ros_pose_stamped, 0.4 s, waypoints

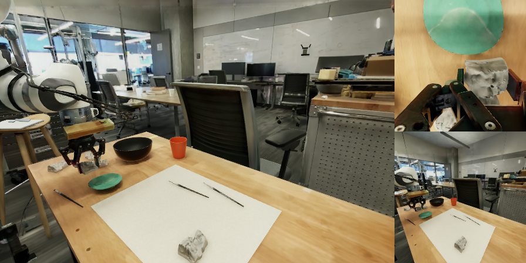R 437 238 59, 2 0 -100, -100 3 -2, 50. Camera 240 -468 387, 70 64 -31, 67 -74 -2
pose: {position: {x: 0.4374, y: 0.2376, z: 0.0590}, orientation: {x: -0.695, y: 0.719, z: -0.009, w: 0.007}}
gripper: {position: 0.0495}

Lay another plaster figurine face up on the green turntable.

pose: {position: {x: 0.4497, y: 0.1891, z: 0.0732}, orientation: {x: -0.780, y: 0.626, z: 0.000, w: -0.002}}
gripper: {position: 0.0093}
